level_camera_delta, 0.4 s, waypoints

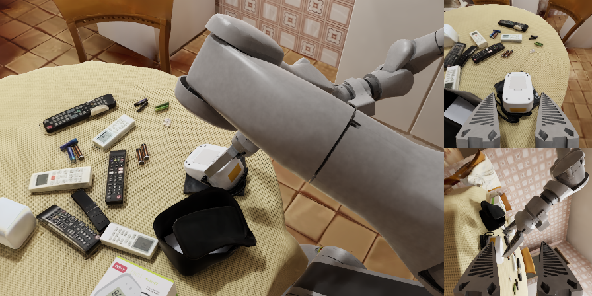R 137 704 710, -90 1 -43, -17 -93 33, 119. L 5 779 670, -42 87 26, 54 1 84, 119. Camera 865, 0 75 66, 100 0 0

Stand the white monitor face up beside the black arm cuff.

R500500500500500500501 L499525499500500500501
